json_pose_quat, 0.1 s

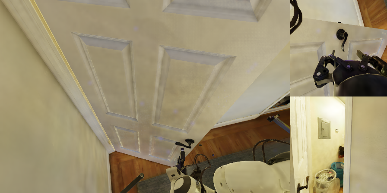R 428 208 160, 78 -47 -42, -37 20 -91, 88. Camera 235 507 1101, 60 -16 -79, -26 -97 0
{"arm": {"position": [0.428, 0.208, 0.160], "rotation": [0.260, -0.422, 0.729, -0.472], "gripper": 0.088}}

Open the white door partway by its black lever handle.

{"done": true}
